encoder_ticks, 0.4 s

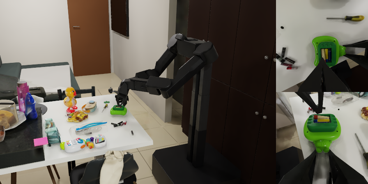R joints -32 19 24 -58 -19 54 24, 521 -108 17, 37 72 -59, 89 -46 -1, 34. L joints 57 -6 -70 63 57 23 -70, 554 -15 77, 24 -15 -96, -48 -88 2, 0. Camera 1034 1684 820, -32 -88 -34, -94 34 0
1689,2266,2325,1392,1832,2657,2322,34,2696,1974,1250,2761,2691,2307,1249,0

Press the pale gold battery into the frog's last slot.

1689,2266,2325,1392,1832,2658,2323,22,2698,1976,1234,2760,2705,2310,1255,0
